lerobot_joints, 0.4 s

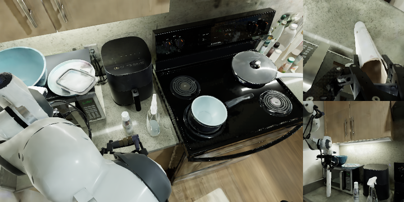R joints 13 19 9 -100 -3 124 9, 621 238 276, 7 3 -100, -26 97 2, 40. Camera 146 -1 1007, 48 -23 -84, -43 -90 0
{"j1.pos": 12.5, "j2.pos": 19.2, "j3.pos": 9.3, "j4.pos": -100.3, "j5.pos": -3.4, "j6.pos": 123.8, "j7.pos": 8.8, "grip.pos": 46}

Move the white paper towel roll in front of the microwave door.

{"j1.pos": 17.0, "j2.pos": 24.3, "j3.pos": 10.3, "j4.pos": -91.1, "j5.pos": -5.5, "j6.pos": 119.1, "j7.pos": 15.1, "grip.pos": 46}
